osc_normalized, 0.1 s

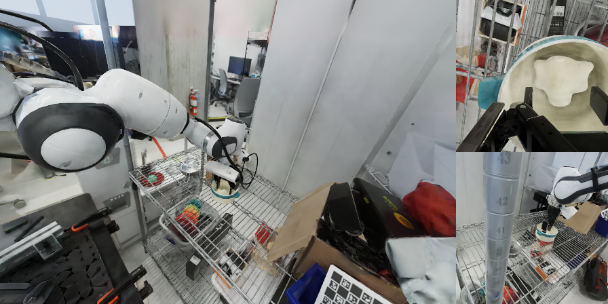R 778 1 39, -1 0 -100, -33 95 1, 64. Camera 318 -395 587, 65 58 -49, 71 -69 12

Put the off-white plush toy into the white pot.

[0.000, 0.000, 0.015, 0.000, 0.000, 0.000, -0.44]
